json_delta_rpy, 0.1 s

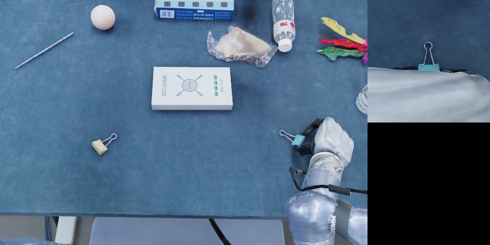R 338 -244 9, 36 56 -75, 84 -54 0, 29, tips -14 101 104, -34 128 127, -33 76 79, -49 76 68, -62 75 55. L 363 455 196, 52 -38 -76, 85 12 52, 104, tips 9 67 133, 21 161 136, 30 74 94, 41 75 75, 56 74 64. Camera -4 2 715, 47 2 -88, 5 -100 0

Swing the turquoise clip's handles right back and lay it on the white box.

{"right": {"position": {"x": 0.3, "y": 0.2, "z": 1.4}, "grip": 0.15}, "left": {"grip": 0.99}}
